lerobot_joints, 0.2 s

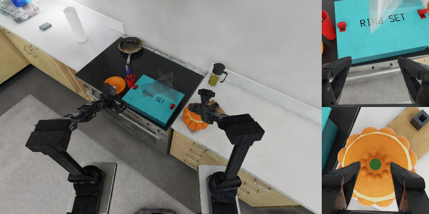R joints 11 19 32 -66 13 84, 445 -245 160, 56 -10 -82, -19 -98 -1, 49. L joints 3 7 40 -91 35 123, 427 209 250, 61 -52 -60, -65 -76 0, 78. Camera -99 -23 1082, 51 2 -86, 5 -100 1
{"right_j1.pos": 10.9, "right_j2.pos": 19.3, "right_j3.pos": 32.2, "right_j4.pos": -65.7, "right_j5.pos": 13.0, "right_j6.pos": 83.9, "right_grip.pos": 63, "left_j1.pos": 2.9, "left_j2.pos": 6.7, "left_j3.pos": 39.7, "left_j4.pos": -91.0, "left_j5.pos": 34.6, "left_j6.pos": 122.8, "left_grip.pos": 100}

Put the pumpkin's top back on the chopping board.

{"right_j1.pos": 11.0, "right_j2.pos": 17.3, "right_j3.pos": 32.9, "right_j4.pos": -60.5, "right_j5.pos": 13.8, "right_j6.pos": 78.7, "right_grip.pos": 64, "left_j1.pos": 2.9, "left_j2.pos": 6.7, "left_j3.pos": 39.7, "left_j4.pos": -91.0, "left_j5.pos": 34.6, "left_j6.pos": 122.8, "left_grip.pos": 100}
